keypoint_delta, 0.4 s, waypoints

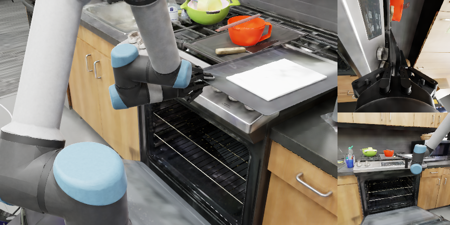R 123 533 1064, 96 -8 25, -9 -100 0, 8. Camera 649, 0 52 85, 100 0 0

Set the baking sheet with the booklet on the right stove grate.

R499502500500499500502514500
